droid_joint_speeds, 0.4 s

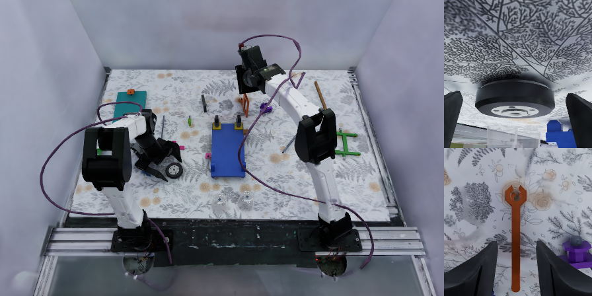R joints 27 134 128 -39 9 10, 547 -51 131, 68 17 -71, 24 -97 0, 32. L joints -1 105 62 -55 13 -59, 256 233 15, -14 -22 -97, 86 -51 0, 87. Camera -194 36 937, 50 1 -86, 0 -100 -1

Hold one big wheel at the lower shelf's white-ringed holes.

[0.00, 0.00, 0.00, 0.00, 0.00, 0.00, 0.64, 0.00, 0.00, 0.00, 0.01, 0.00, 0.00, 0.49]
